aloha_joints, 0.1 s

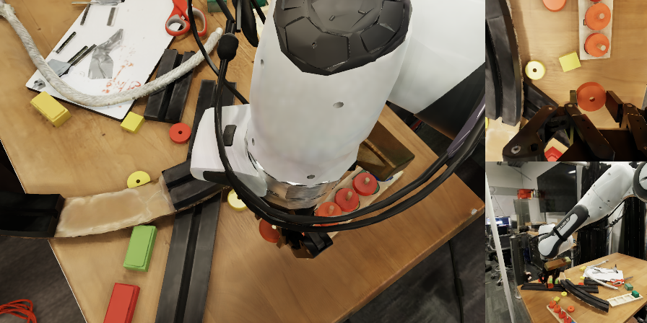R joints 10 28 1 -107 -2 136 22, 635 119 108, 1 -1 -100, 17 99 0, 38. Camera 778 199 596, -33 -31 -89, -70 71 1
[0.173, 0.480, 0.016, -1.863, -0.028, 2.368, 0.381, 0.45]

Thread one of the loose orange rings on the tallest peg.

[0.218, 0.392, 0.026, -2.017, -0.027, 2.410, 0.436, 0.00]
